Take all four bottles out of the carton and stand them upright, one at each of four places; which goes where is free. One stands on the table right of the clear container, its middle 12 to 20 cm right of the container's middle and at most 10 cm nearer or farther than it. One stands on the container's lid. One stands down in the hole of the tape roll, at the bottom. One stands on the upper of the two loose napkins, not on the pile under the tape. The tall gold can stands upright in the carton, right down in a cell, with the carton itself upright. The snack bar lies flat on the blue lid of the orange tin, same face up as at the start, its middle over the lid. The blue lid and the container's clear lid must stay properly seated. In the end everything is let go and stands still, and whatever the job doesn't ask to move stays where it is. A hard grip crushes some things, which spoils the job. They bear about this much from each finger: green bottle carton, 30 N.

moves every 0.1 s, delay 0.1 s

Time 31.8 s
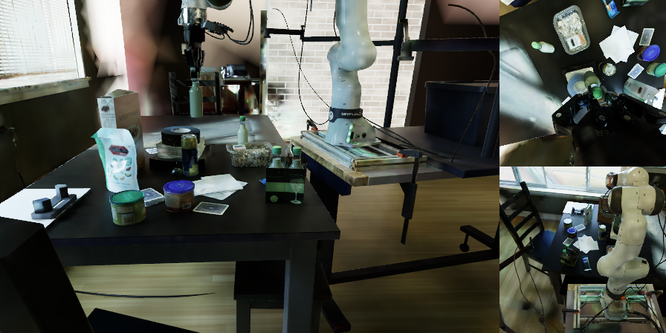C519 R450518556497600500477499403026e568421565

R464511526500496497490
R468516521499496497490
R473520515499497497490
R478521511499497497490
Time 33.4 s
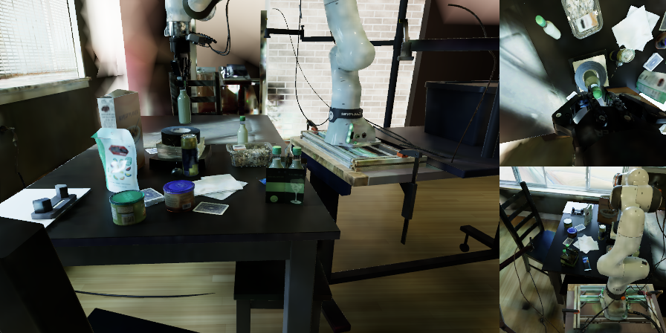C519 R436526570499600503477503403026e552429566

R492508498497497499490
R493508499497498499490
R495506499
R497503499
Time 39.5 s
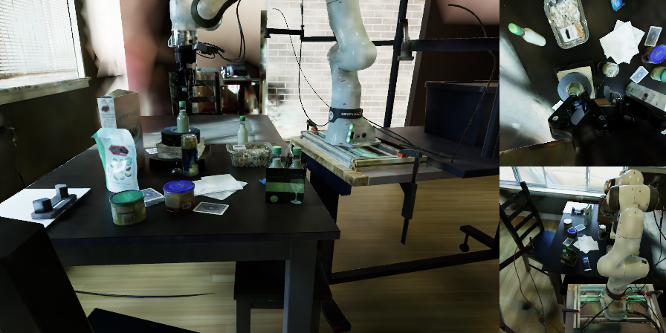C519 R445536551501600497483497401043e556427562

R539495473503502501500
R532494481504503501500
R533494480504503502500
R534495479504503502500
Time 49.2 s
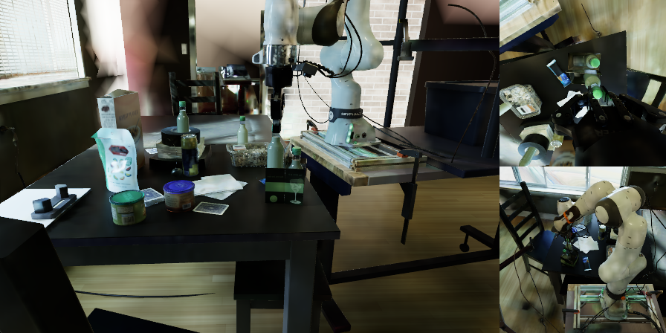C519 R520546472498600501482500402026e584419552

R507429502
R507422502499498498490
R506416505499498498490
R504413509499497498490
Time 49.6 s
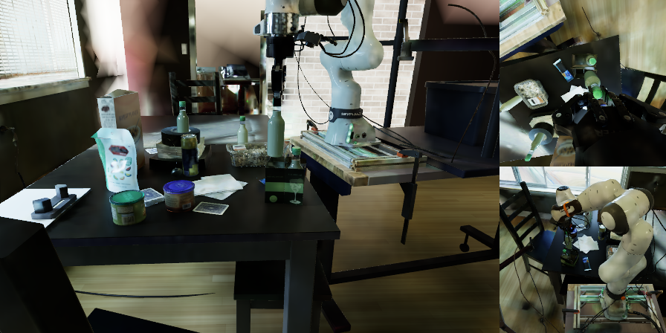C519 R520529473498600501481501402026e591417558

R501416519499497498490
R499419528498497497490
R497439537498497497490
R496457542498497497490
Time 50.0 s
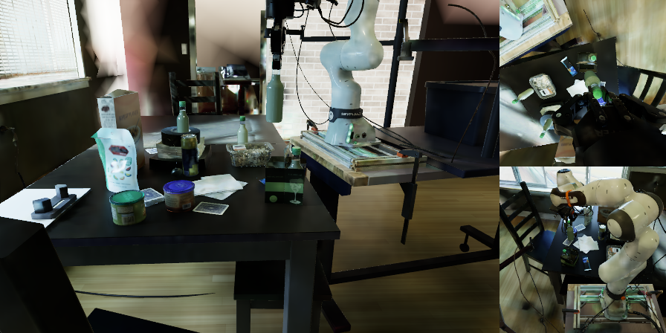C519 R519506478497600502481501402026e600417564

R496471544498497497490
R500483532498497497490
R500495533498497497490
R501504536498496498490
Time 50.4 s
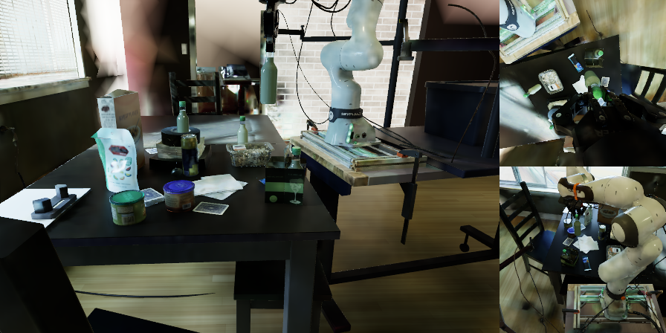C519 R515497490498600502480501402026e605417570

R500510543498496498490
R501508537498497498490
R499511537498497499490
R498514537498497500490
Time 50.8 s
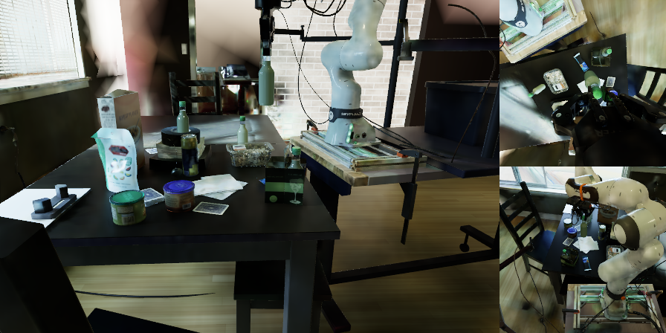C519 R514500502501600502480502402026e608417573

R495517540498496501490
R495514533498496502490
R494515535498496503490
R493516537498496503490
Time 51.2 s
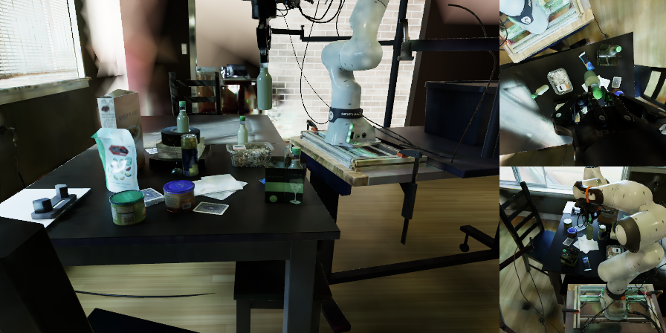C519 R512505511503600501480502402026e611418575

R492518541499496503490
R493514535499496503490
R493515535499496503490
R492515537499496503490
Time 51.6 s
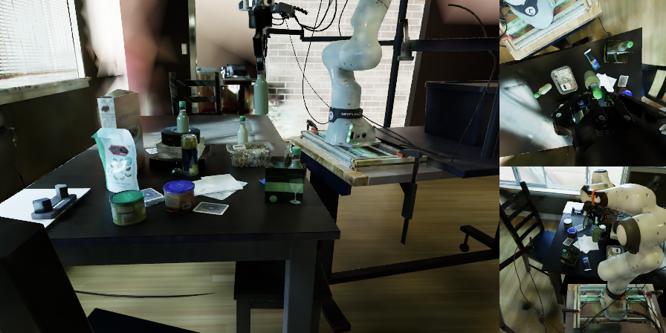C519 R510510522503600501480502402026e612419576

R491518541499496503490
R493514535499497503490
R493515535499497503490
R493516536499496503490
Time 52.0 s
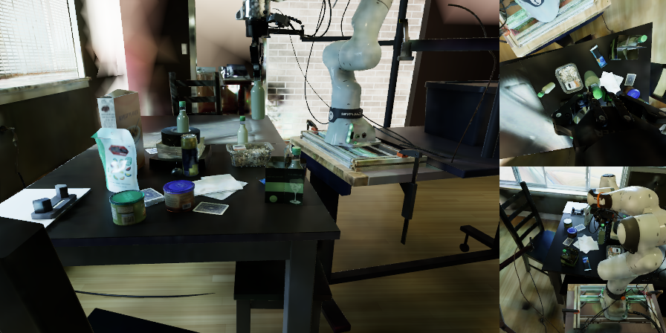C519 R508516532503600501480502402026e613419577

R491519540499496503490
R493515533499496503490
R493517533499496503490
R492520533499496503490
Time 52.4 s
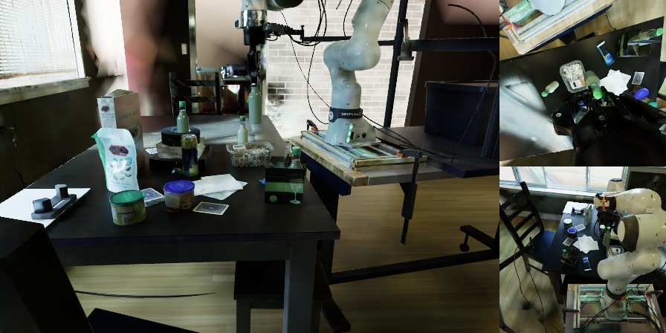C519 R506522543502600501480501402026e613419577

R490524537499496503490
R491521531500497502490
R491525530500497502490
R490529528500496502490
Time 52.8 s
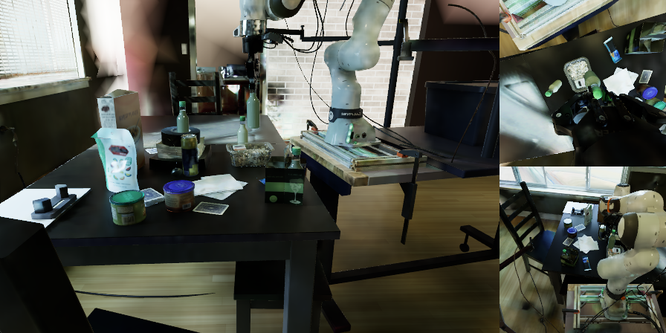C519 R504528552501600500480500402026e612419577

R490533529500496502490
R491529526500496501490
R493528519501497501490
R493526512501497501490
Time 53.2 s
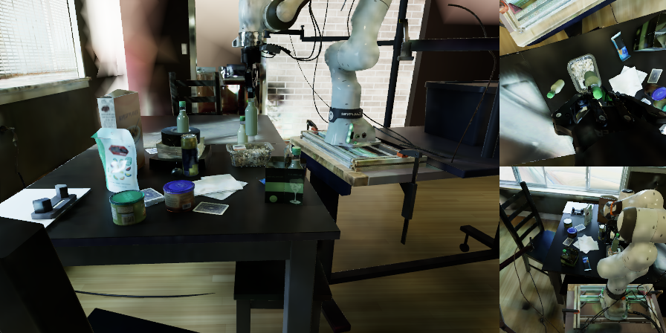C519 R503537559501600499481500402026e608418576

R494524508501497502490
R495521507500496502490
R496518507500496502490
R496514507500496501490
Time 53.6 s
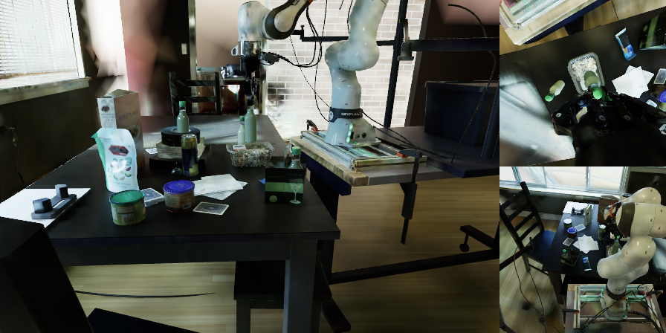C519 R502544561501600500481500402026e602417575

R496511506500497501490
R496510506500497502490
R496510506500497502490
R496510506500497502490
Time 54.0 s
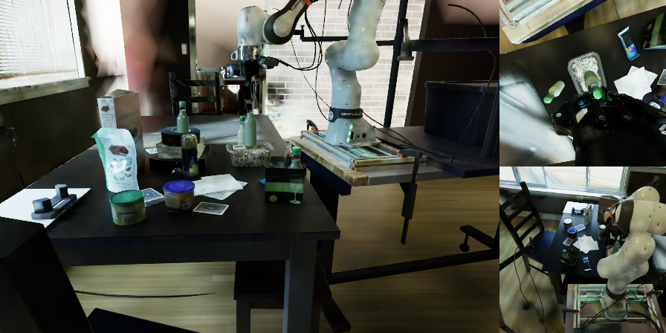C519 R502548561501600500481500402026e599417574

R496508505500497502490
R496505505500497502490
R497502505500497502490
R497501505500497501490
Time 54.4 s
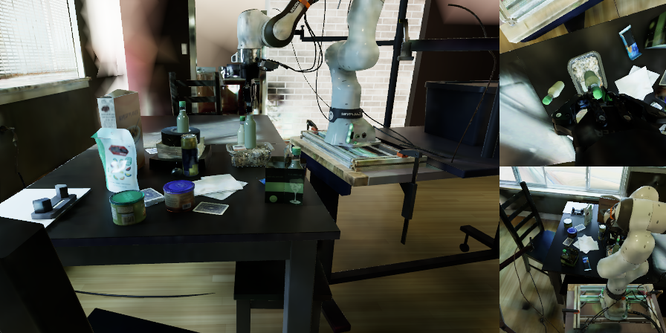C519 R502550561501600500481500402026e597417574

R497502505500497501490
R498502504
R499502503
R500502501
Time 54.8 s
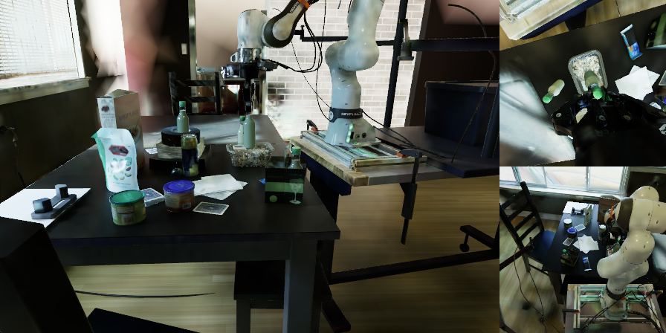C519 R501550563500600500483500402026e597417574

hold
hold
hold
hold
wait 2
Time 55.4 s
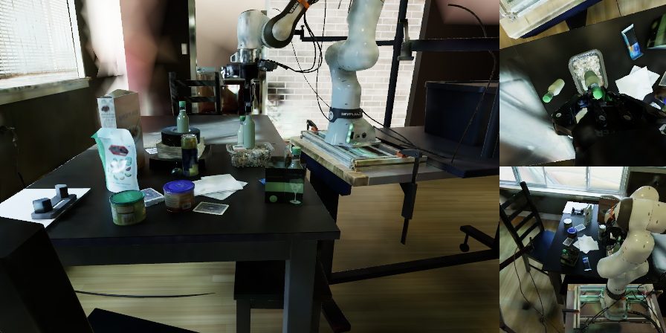C519 R501550563500600500483500401026e597417574

R501501499500500500518
R501501499500500500518
R501501500500500500518
R500499500500500500511
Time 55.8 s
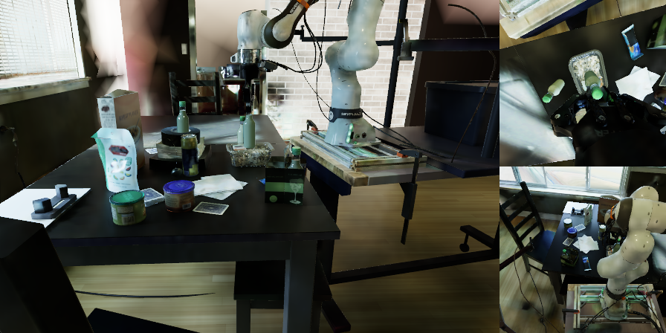C519 R501551563500600500484500401037e597417573

R500475496
R501452492
R507449479
R513453467
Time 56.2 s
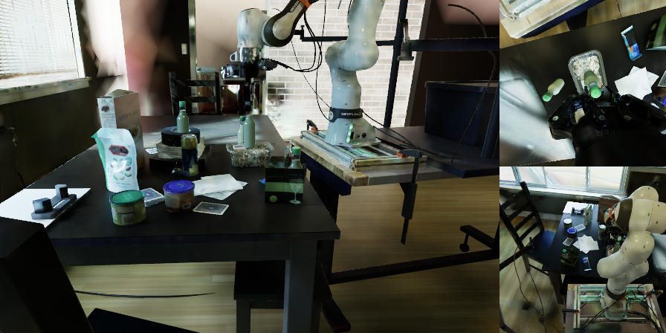C519 R501547562500600501485501401043e599417574

R520465458
R519477465499503499500
R521486462498504498500
R523492460498504498500
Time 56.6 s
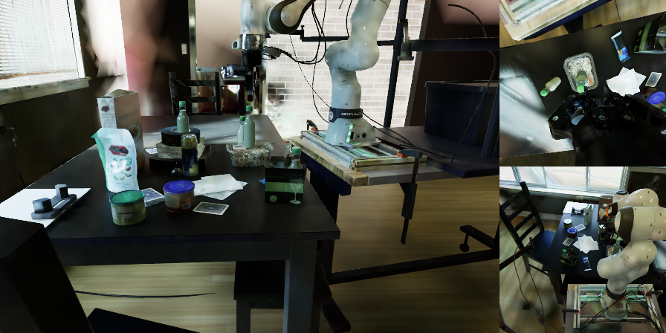C519 R503538552498600502486502401043e607417574

R525495454498504498500
R522494463498504498500
R522495462498504498500
R523496460498504499500
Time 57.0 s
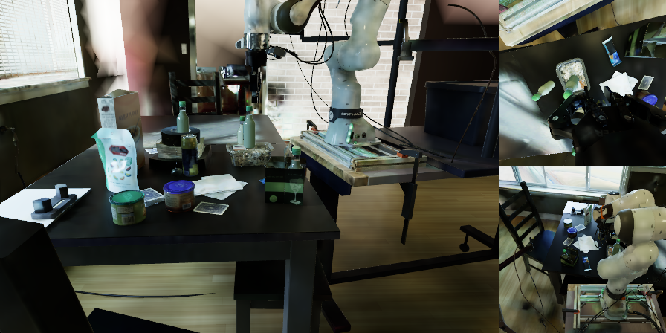C519 R507539542499600502486502401043e608417574

R525497454498504499500
R521497462498504499500
R520498461498504499500
R519499460498504499500
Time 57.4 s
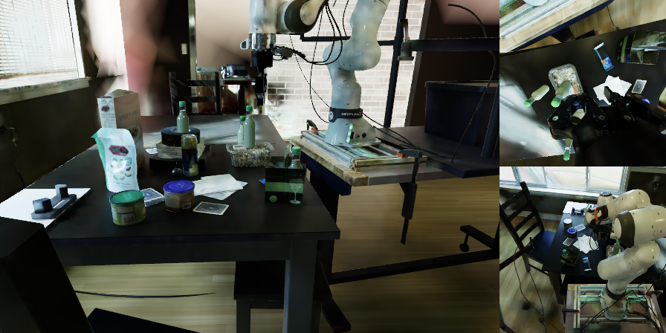C519 R511539531499600502485502401043e608417573

R521501454498504499500
R517501462498504499500
R516502460498504499500
R515503457498504499500
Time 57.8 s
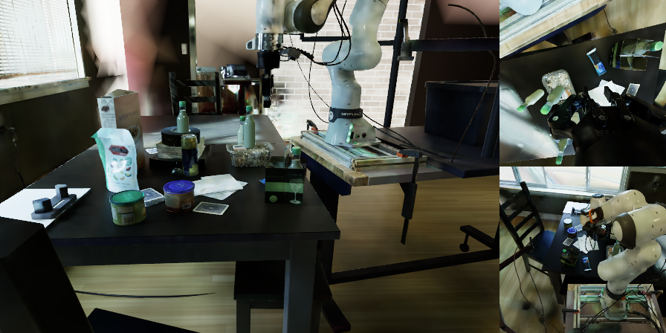C519 R516540521499600502485502401043e608417572

R517503451498504499500
R513501459498504499500
R513501457498504498500
R513501454498504498500
